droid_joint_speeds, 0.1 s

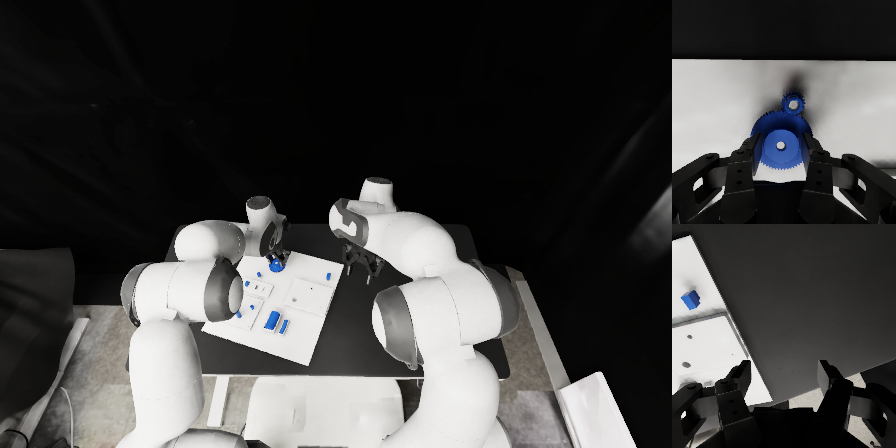R joints 13 14 -5 -118 14 112 -11, 487 -132 164, -35 16 -92, -54 -84 6, 60. L joints -4 36 -4 -107 4 143 -36, 633 163 38, 0 0 -100, -34 -94 0, 36. Camera -62 -61 1132, 62 0 -79, -3 -100 -2

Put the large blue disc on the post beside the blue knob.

[0.01, 0.43, 0.10, 0.43, 0.01, -0.07, -0.14, 0.29, 0.03, -0.17, -0.02, -0.09, -0.03, -0.04, 0.04, 0.47]
